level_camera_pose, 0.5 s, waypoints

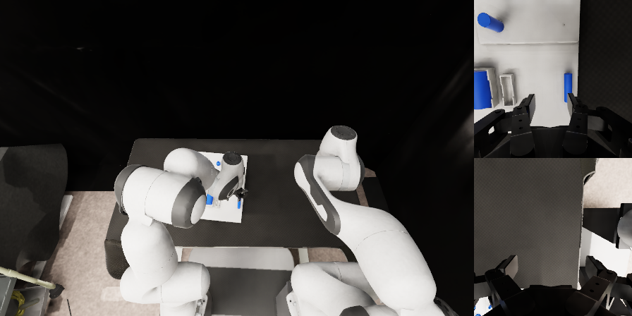R 293 894 474, -1 100 -3, -1 -3 -100, 85. L -17 1130 562, 0 100 0, 99 0 -10, 42. Camera 1202, 0 82 57, 100 0 0
R573723368499600497499497400085 L496782391500600500599500490042

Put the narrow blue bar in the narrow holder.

L503786391500600500600500491042
